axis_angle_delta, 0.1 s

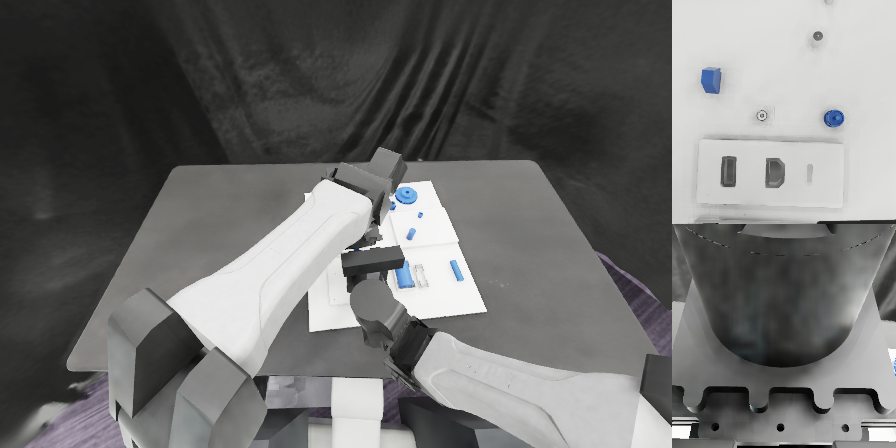R 379 -3 70, 97 10 -21, 10 -100 0, 9. L 401 -1 78, 42 5 -91, 10 -99 0, 9. Camera 157 37 547, 54 1 -84, -4 -100 -4

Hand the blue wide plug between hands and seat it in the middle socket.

right position: 0.1 -0.1 0.1; rotation: -0.30 -0.67 -0.68 0.1; gripper: 0.0
left position: 0.0 0.2 0.1; rotation: 0.71 -0.07 0.70 0.7; gripper: 0.0
